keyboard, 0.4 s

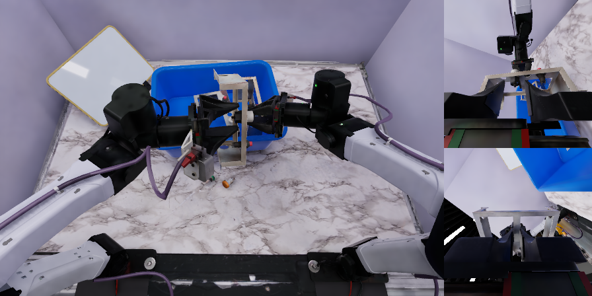R 58 463 327, -95 22 23, 3 80 -60, 15. L 25 409 280, 99 4 10, 1 88 -47, 49. Camera 715, 1 89 47, 100 -1 0

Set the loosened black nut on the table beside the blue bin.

R> x15 L> x41
